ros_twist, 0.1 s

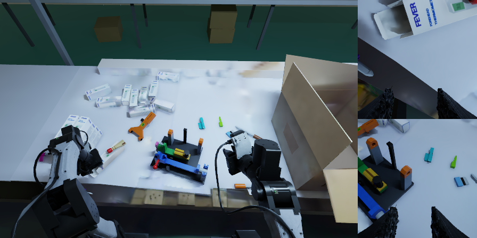R 280 -172 282, 77 30 -57, 41 -91 7, 33. L 260 370 123, 11 -2 -99, 60 -80 8, 43. Camera -53 -8 872, 62 3 -78, 4 -100 -1

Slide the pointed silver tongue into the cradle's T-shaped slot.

right_twist: {linear: {x: 0.000, y: 0.000, z: 0.000}, angular: {x: 0.00, y: 0.00, z: 0.00}}
right_gripper: {position: 0.033}
left_twist: {linear: {x: -0.064, y: 0.064, z: -0.034}, angular: {x: -0.02, y: 0.09, z: 0.71}}
left_gripper: {position: 0.044}
